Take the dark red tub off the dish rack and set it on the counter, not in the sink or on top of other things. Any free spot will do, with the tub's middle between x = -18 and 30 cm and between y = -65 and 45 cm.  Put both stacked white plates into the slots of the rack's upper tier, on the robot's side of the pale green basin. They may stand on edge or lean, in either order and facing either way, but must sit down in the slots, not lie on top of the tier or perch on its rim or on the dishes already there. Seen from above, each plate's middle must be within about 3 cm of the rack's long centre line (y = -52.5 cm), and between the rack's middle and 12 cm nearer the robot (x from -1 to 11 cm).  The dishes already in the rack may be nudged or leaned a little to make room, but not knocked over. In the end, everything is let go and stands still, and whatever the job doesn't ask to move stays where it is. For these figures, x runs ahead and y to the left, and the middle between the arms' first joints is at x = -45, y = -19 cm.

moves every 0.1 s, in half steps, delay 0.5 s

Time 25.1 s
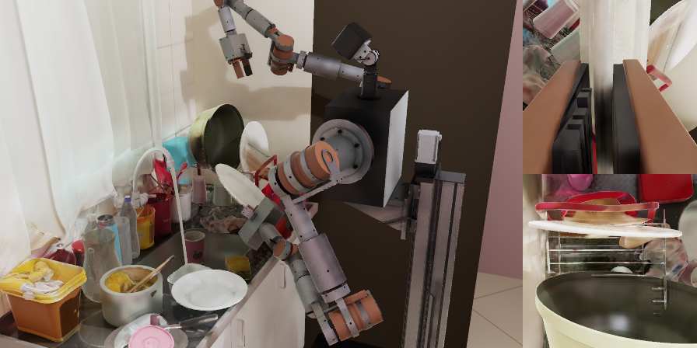C520 R486602797531593483462495408072e521571776 L487682684472499596570431519005e525700543

L420424546495506538496e404412542
L420428549498504534496e426420540
L426432552499504529496
L456450574496506521496
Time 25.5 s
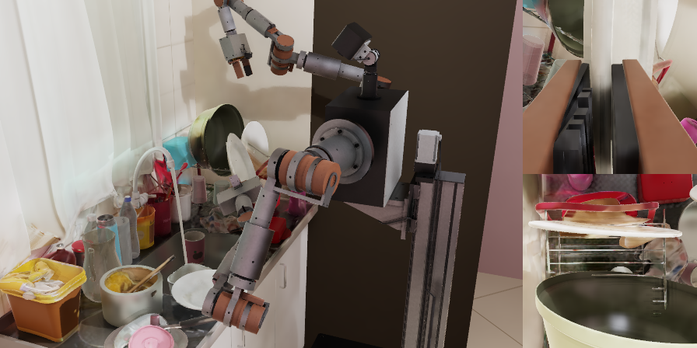C520 R486602797531593483462495408072e521571776 L477666698489502599594469511005e467687553

L482466593497510511496
L505478612497514502496e490476607
L514486623496514498496e502482618
L521490616498512497496
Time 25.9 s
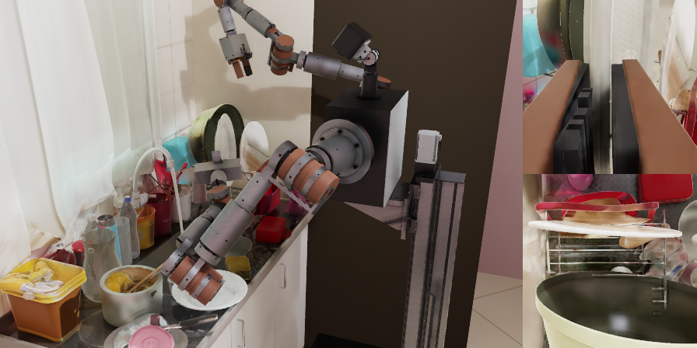C520 R486602797531593483462495408071e521571776 L460651709493502600600495507005e447669565

L519492608497510499496
L524496598499508498496
L526500589501506497496
L528502584499504498496
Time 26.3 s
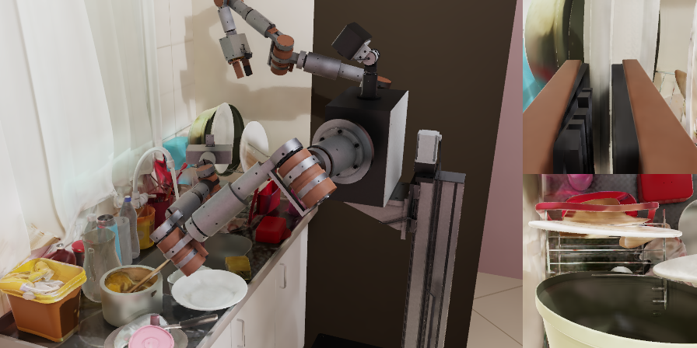C520 R486602797531593483462495408072e521571776 L459647732502505600600498498005e441659584

L525500583499504498496
L520498560
L511500538
L504500518
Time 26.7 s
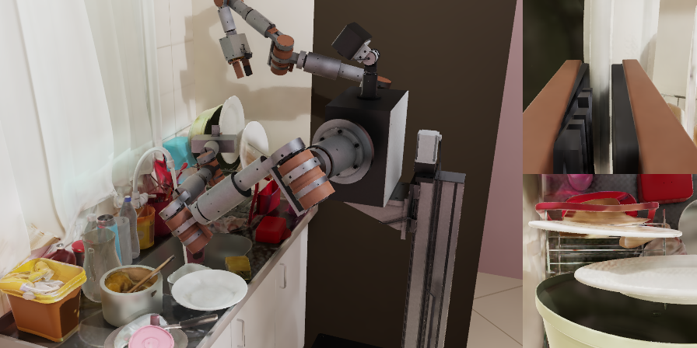C520 R486602797531593483462495408072e521571776 L464647754509506599600498491005e444655605

L503498505
hold
hold
L497510499498502497496
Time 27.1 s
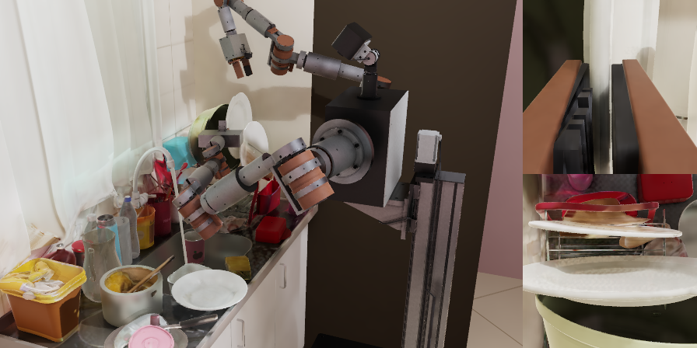C520 R486602797531593483462495408072e521571776 L468647767511507599599497489005e449653617

L496520500
L494538501499500494496
L492554502499500491496
L489558505495500489496
L487554506493498485496
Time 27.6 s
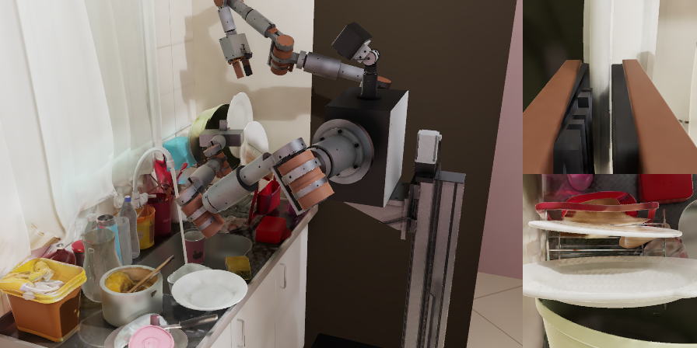C520 R486602797531593483462495408072e521571776 L468647768512507599599496488005e451654618

L487540506493498481496
L487532506492500479496
L489526505494500483496
L489522505494500483496
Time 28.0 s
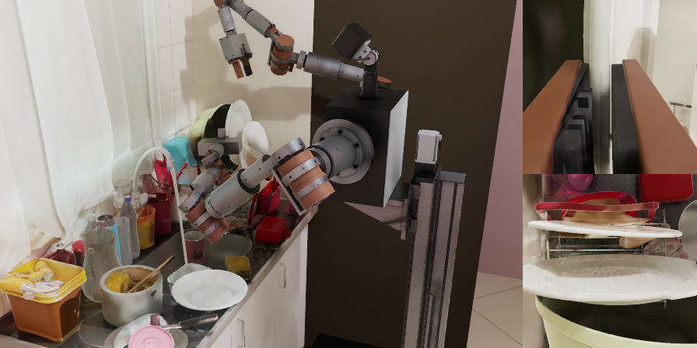C520 R486602797531593483462495408072e521571776 L466658768512508599599490488005e453658618

L492516502494500487496
L494510501496500493496
L497506502
hold
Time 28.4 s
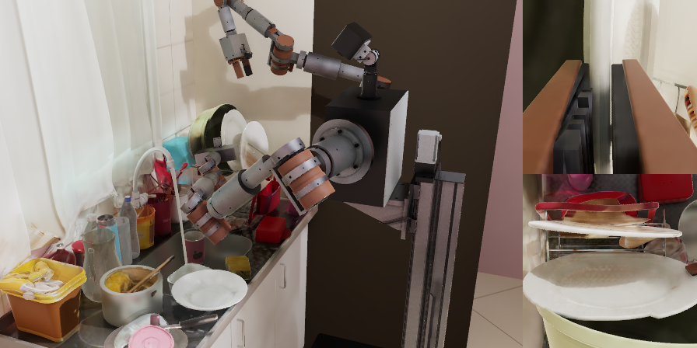C520 R486602797531593483462495408072e521571776 L464665769513511599596476490005e454659619

hold
hold
L499498498501500502523
L499500498501500502523
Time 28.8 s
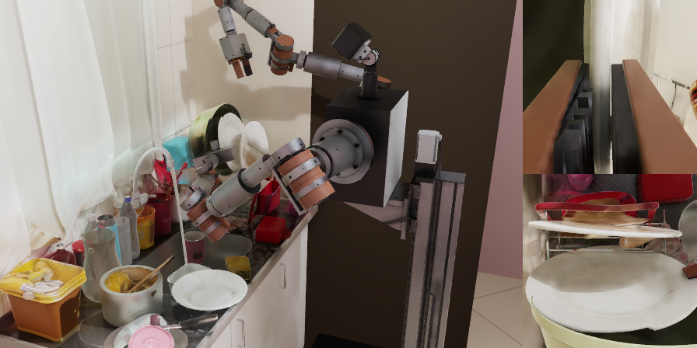C520 R486602797531593483462495408072e521571776 L463667770515513598594468490005e454657620

L500502500500500500509
hold
hold
hold
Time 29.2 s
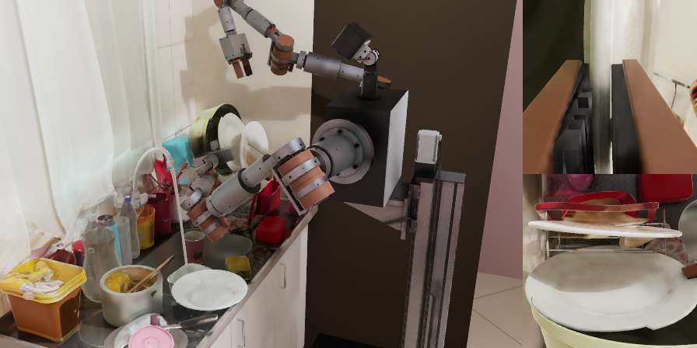C520 R486602797531593483462495408072e521571776 L463667770515512598594469490018e454657620

hold
hold
L499500494
L498498489
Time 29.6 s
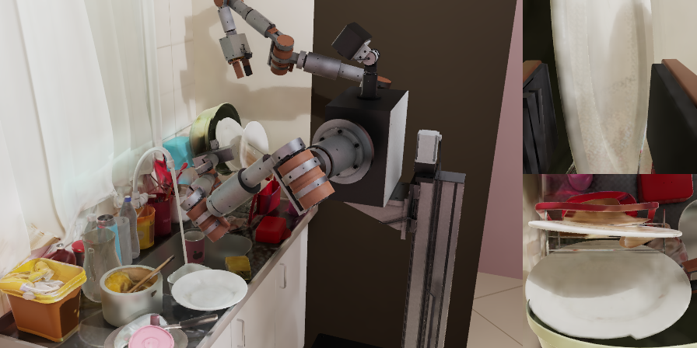C520 R486602797531593483462495408072e521571776 L463667770515512598595469490027e453657619

L495498477
L494496464
L492492449498500497500
L490490438500500496500
L483492430498498497500
L487488426498498492500
L488490442499498494500
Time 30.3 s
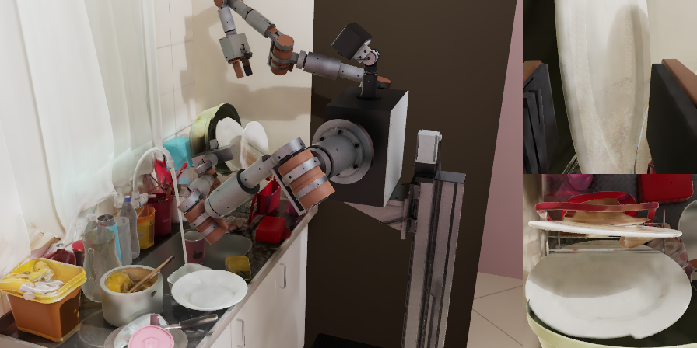C520 R486602797531593483462495408072e521571776 L462665765515511598594469490027e451658614

L489494460
L495498480
L497500495
hold
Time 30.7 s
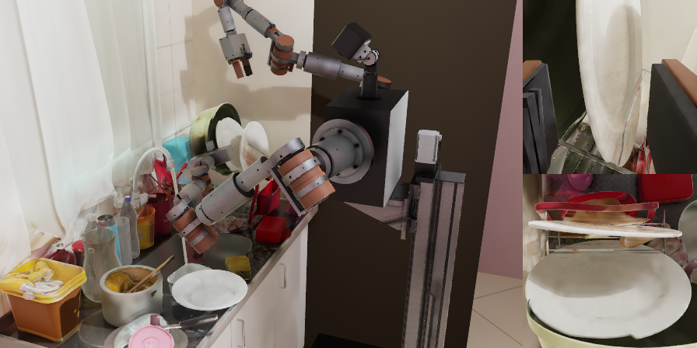C520 R486602797531593483462495408072e521571776 L460662751515512598593464490027e445658603

hold
hold
L509508485501498497500
L516516469502496496500
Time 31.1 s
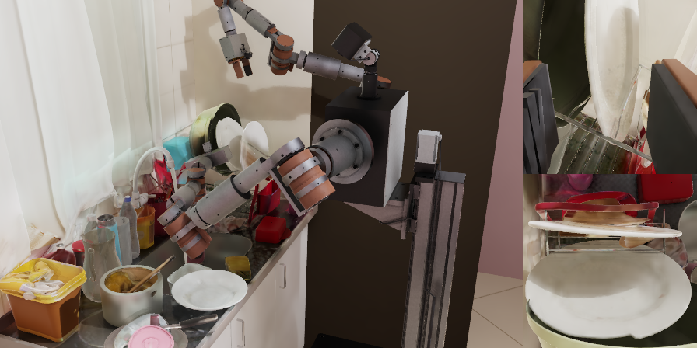C520 R486602797531593483462495408072e521571776 L459661746514511598592463491027e442658596

L528528446506494494500
L540536427508490490500
L543546413507488489500
L552552405509488488500
L554554404507484481500
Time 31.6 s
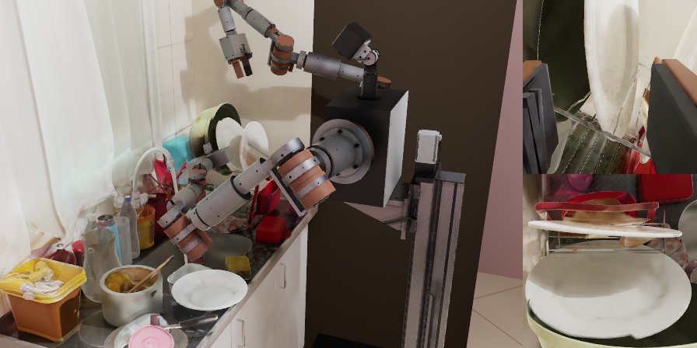C520 R486602797531593483462495408072e521571776 L461663742513511599592461492027e444662591

L554560404506482475500
L555558410506480468500e667604412
L552560417502476461500e689588422
L556560415502474457500
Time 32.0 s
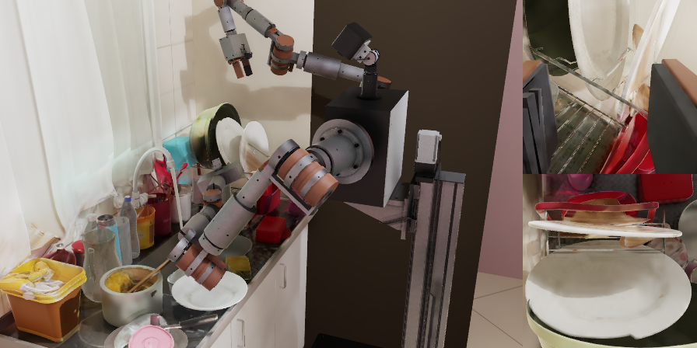C520 R486602797531593483462495408072e521571776 L471672724505503600590456497027e457680576

L560562410505472455500
L558560406505470455500
L555564406502470454500e788456458
L547560404504470457500
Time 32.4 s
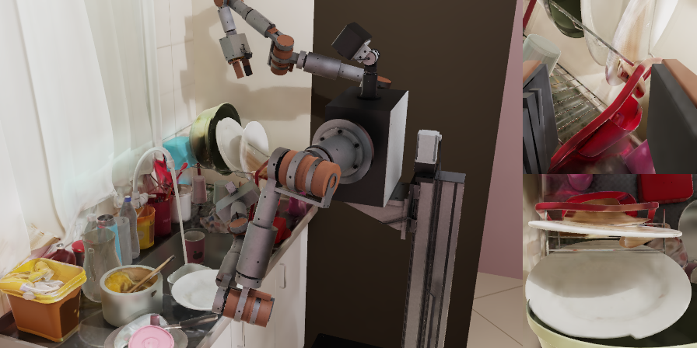C520 R486602797531593483462495408072e521571776 L482683705490500599578438508027e491699557

L537556403508466463500
L533556396510464463500e742340566
L528556389509460462500
L528556392509462464500
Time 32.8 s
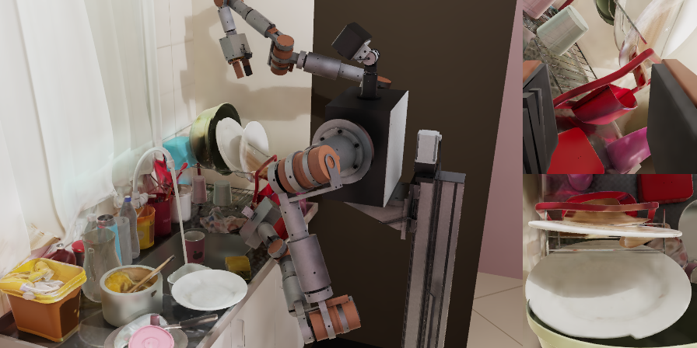C520 R486602797531593483462495408072e521571776 L495694686470502595552416518027e544700547

L532550399510466466500
L520548399507466470500
L508548394508462471500
L484544397506462480506
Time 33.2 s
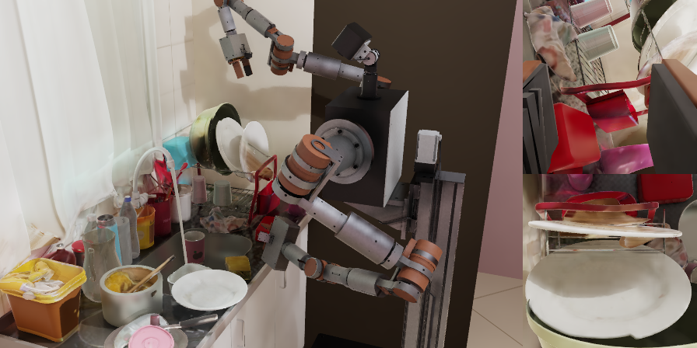C520 R486602797531593483462495408072e521571776 L502704664447505585523405520027e592675552

L464542395502462485506
L459536403502466487506
L461534414503470489505
L470524436500476493500
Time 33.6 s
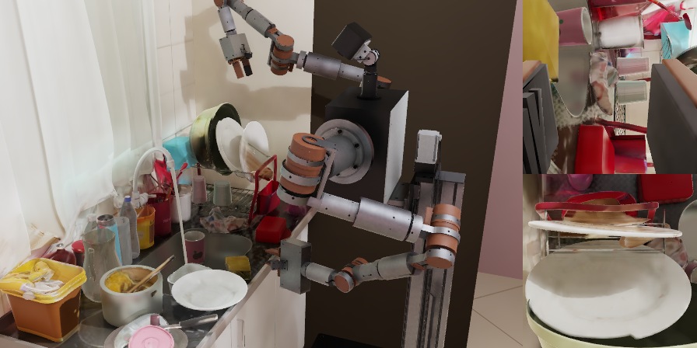C520 R486602797531593483462495408072e521571776 L505714641427514567495401516027e604658552

L481514458500484496500
L490508480501492497500
L498502497
hold
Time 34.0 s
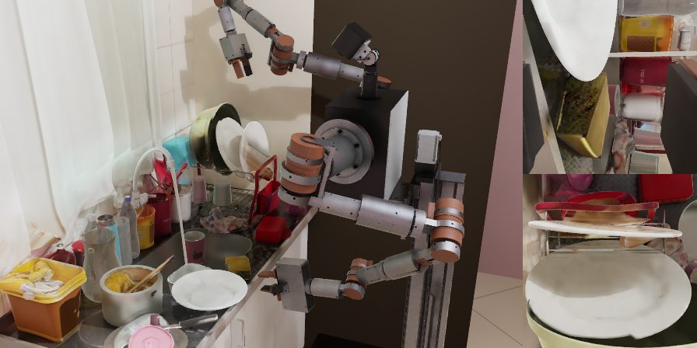C520 R486602797531593483462495408072e521571776 L498723620414522547481402511038e606654551

hold
L487506501499500498500
L477512505497502495500
L465516507496500493488
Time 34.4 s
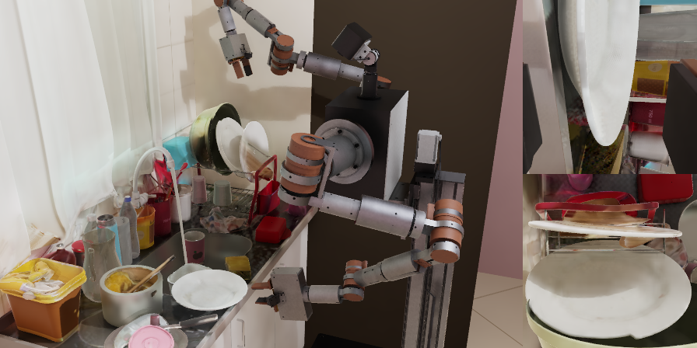C520 R486602797531593483462495408072e521571776 L495725615412524540479403510038e606655551

L455520511496500493488
L457514514500500496494
L462510514
L474506511500500500474
L483502506500500500475
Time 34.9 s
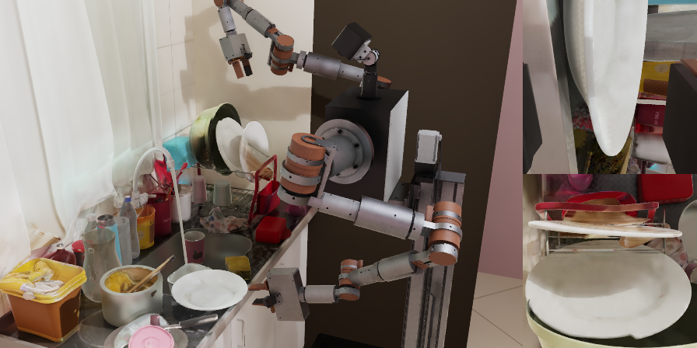C520 R486602797531593483462495408072e521571776 L491728616413528540475404512030e604658552

L492502502502500499493
L498500501501500502493
L500500500501500502493
hold
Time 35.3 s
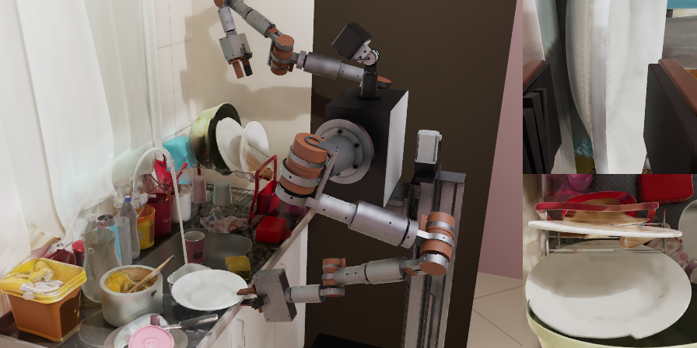C520 R486602797531593483462495408072e521571776 L483731619413530540473405513008e601664554

hold
hold
hold
hold
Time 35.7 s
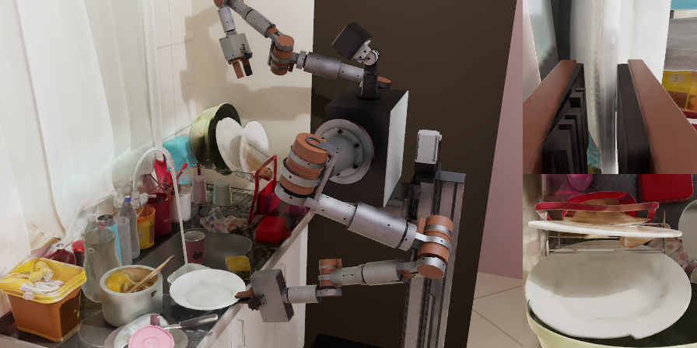C520 R486602797531593483462495408072e521571776 L482731619413530540473405513008e600666554

L501492502
L504484502500500504493
L505470504502502508493
L509458506505504509493
L508466505504504507493e498494473
L508480505502502503493e502494492
L503492501e500498496
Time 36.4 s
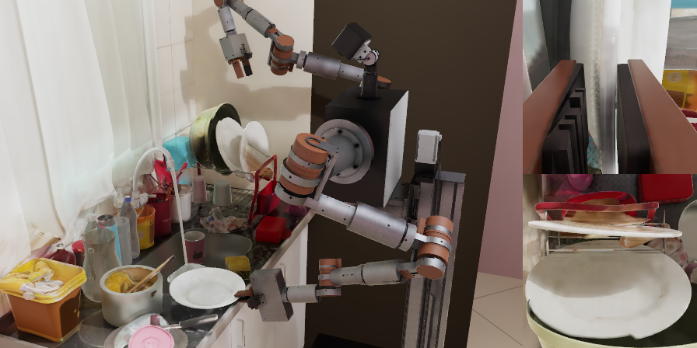C520 R486602797531593483462495408072e521571776 L482729619413528540475404512008e600666552

Le494504490
Le494504490
Le494504490
L511492514500504504493
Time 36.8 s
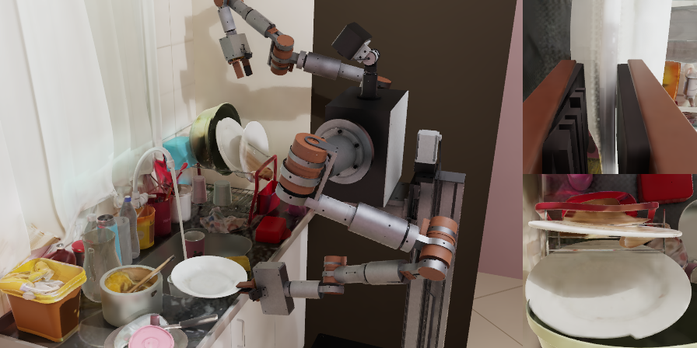C520 R486602797531593483462495408072e521571776 L484722620412522543480403510008e600664549

L523482526500504507493
L541472548501508509493
L556462564500510512493e492502475
L553456580498516515493e484514474
L546452591497522518493
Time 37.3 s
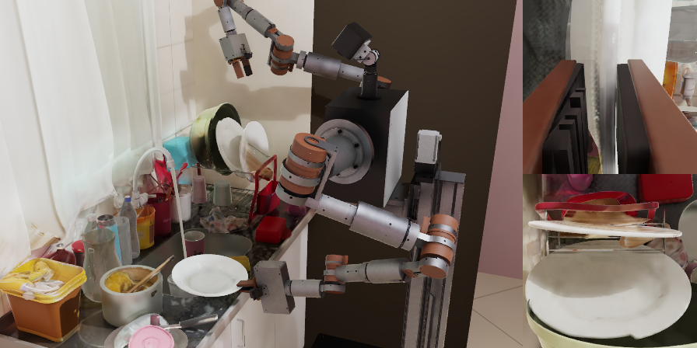C520 R486602797531593483462495408072e521571776 L484721621412521543481402510008e600664548

L522452594491530524493
L503454597487534524493
L494450602486536527493
L491448608484540528493e456562524
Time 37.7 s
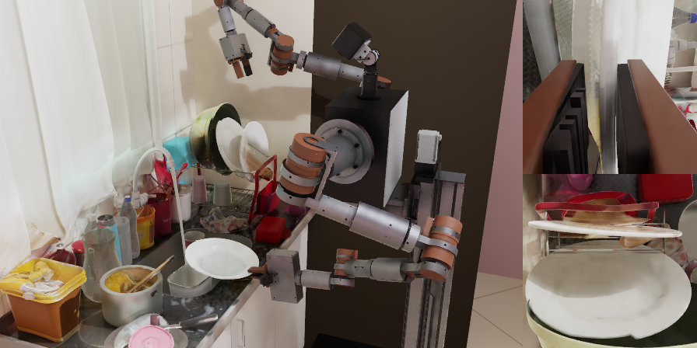C520 R486602797531593483462495408072e521571776 L495714634415513550492401512008e598665546

L485444603481538535493
L480438594480536540493
L469432580476530545493
L461426566477522551494
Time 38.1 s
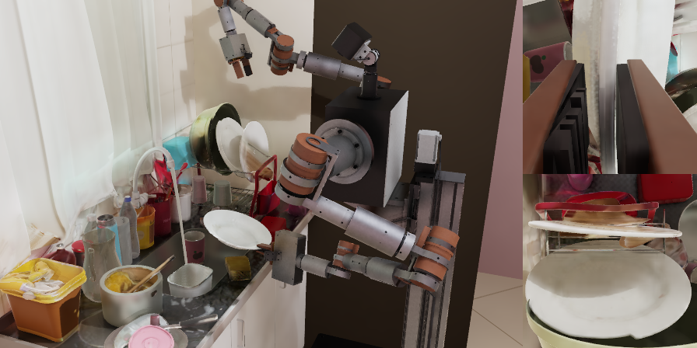C520 R486602797531593483462495408072e521571776 L498704656429504570514403520008e592673547

L459420567475524560494
L459416567475526562494
L459416563476524561494
L459424560477524558495e087430553
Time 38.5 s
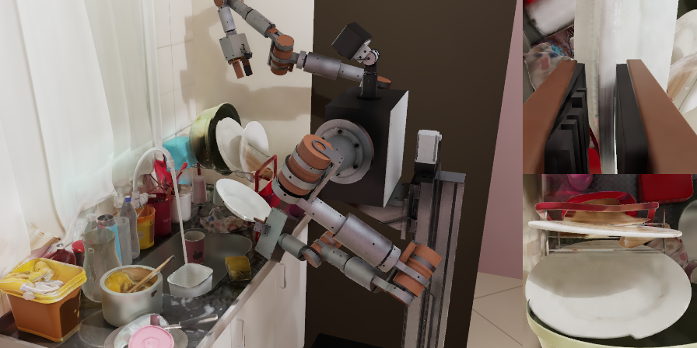C520 R486602797531593483462495408072e521571776 L493691676450500587546415527007e572690551

L447420563479518555495
L433422562484512547496
L423428561486506539495
L414430559488502538495e408428561
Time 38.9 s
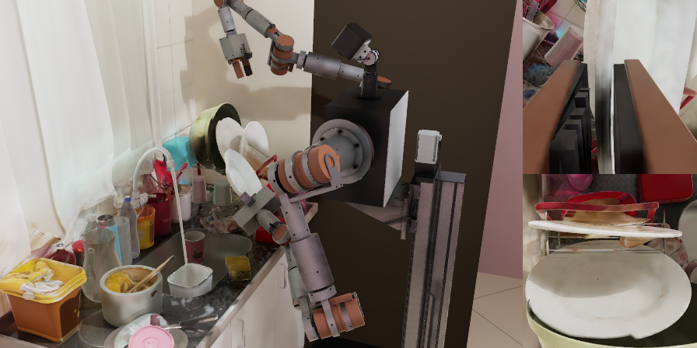C520 R486602797531593483462495408072e521571776 L483675690466500594579447529006e517703552

L431442563492504529495e439442558
L447452567493504519495
L476470587493508507495
L501480605492512495495e491472597
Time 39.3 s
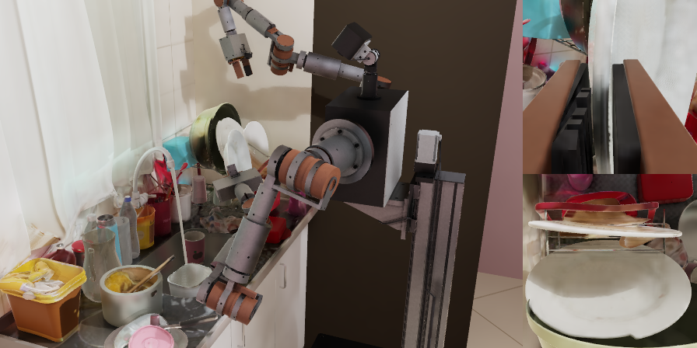C520 R486602797531593483462495408072e521571776 L470661704475504597595483525006e465689565

L511486610494512490495e510486604
L516488614496514486495
L517492604495512491495
L515494594496508493495e529490586
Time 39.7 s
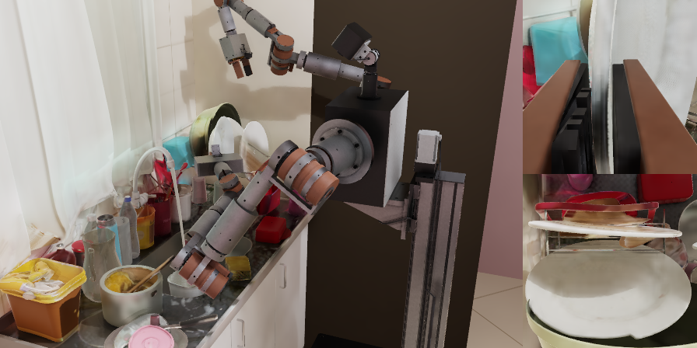C520 R486602797531593483462495408072e521571776 L457651720478507597598499522006e452676580

L519498592499506494495e549508585
L522502590500504493496
L521504584498504497496
L519502577499504498496
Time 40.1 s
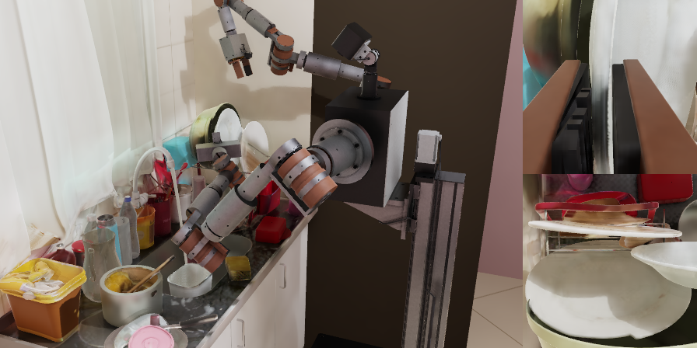C520 R486602797531593483462495408072e521571776 L461650743489514598599492512006e452670601

L513500555e540500550
L509502537499502498496e535506535
L506502517
L500500504
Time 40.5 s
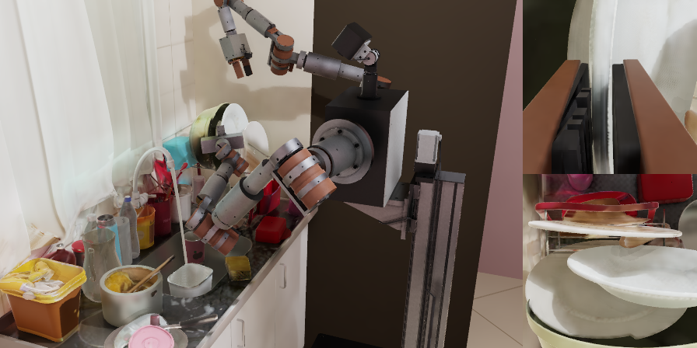C520 R486602797531593483462495408072e521571776 L465651763493515599599489509006e459667617

hold
hold
hold
L502506499
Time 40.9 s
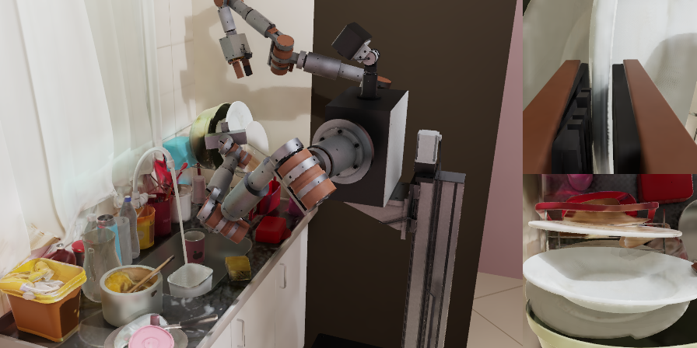C520 R486602797531593483462495408072e521571776 L467651771495515599599488507006e464666625

L502514499500496500496
L505530497501492502496e543544502
L510540496501492502496
L511544495501494502496
L513542494503494505496
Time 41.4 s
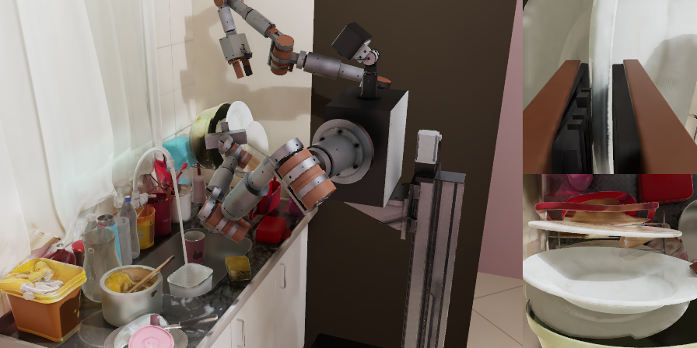C520 R486602797531593483462495408072e521571776 L467651772495515599599488507006e466667626

L515540493502496508496
L517538494502500508496
L513530494502500508496
L510526494502500508496
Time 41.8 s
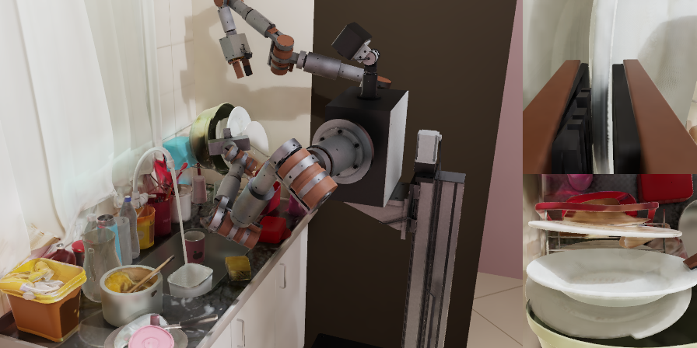C520 R486602797531593483462495408072e521571776 L469659771490514598599491512006e474675625

L509524495502500508496
L506522499502500508496
L503520498
L499518498499500498496
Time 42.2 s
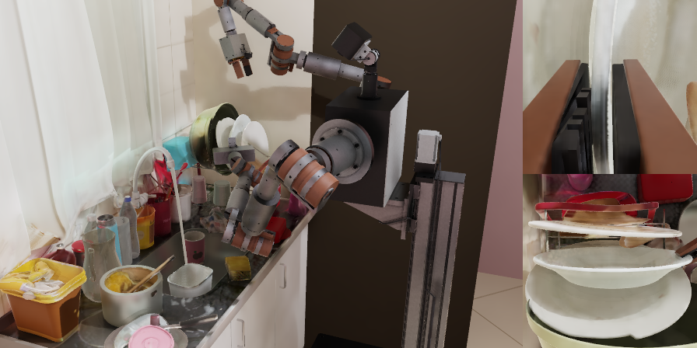C520 R486602797531593483462495408072e521571776 L472666770488511599599496513006e481682624

L494514501495500491496
L490510504493500488496
L495504503495500489496
L495502503496500490496
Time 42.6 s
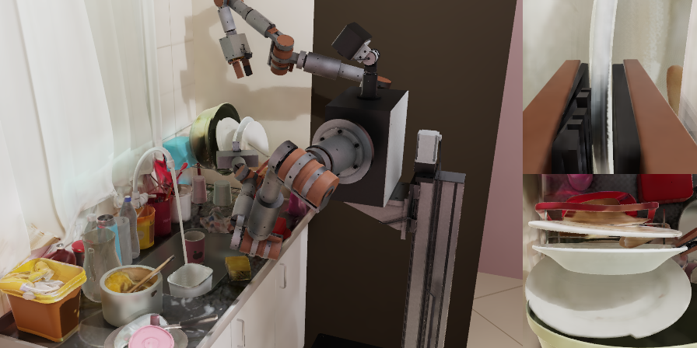C520 R486602797531593483462495408072e521571776 L475668769488507599599500512006e485685623

Le481490500
Le487494498
hold
hold
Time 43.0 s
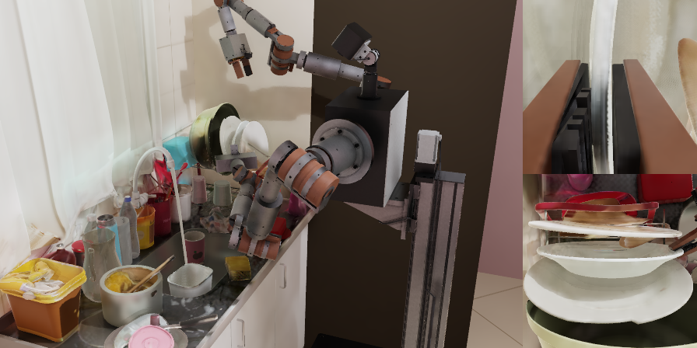C520 R486602797531593483462495408072e521571776 L473671770488512599599493512006e484684622

hold
L499502498500500500514
L500502500500500500513
L500500500
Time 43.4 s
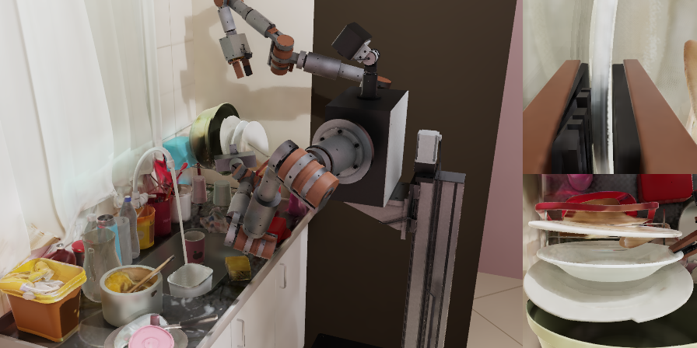C520 R486602797531593483462495408072e521571776 L473671770489513599599491512006e481683623

hold
L501500495
L503500489
L503498475
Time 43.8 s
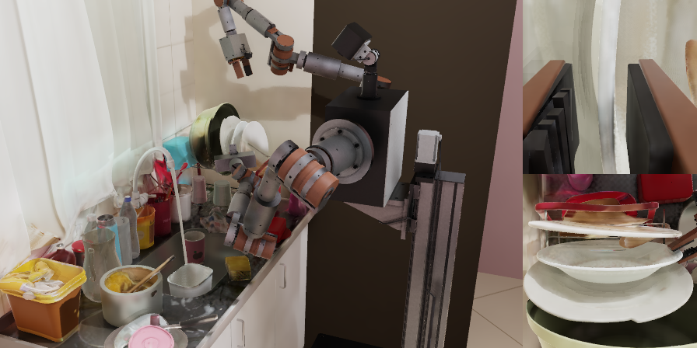C520 R486602797531593483462495408072e521571776 L473671770489513598599490513019e481683623

L504496465
L505494450499500498505
L506490438500500496505
L508488429501500495517
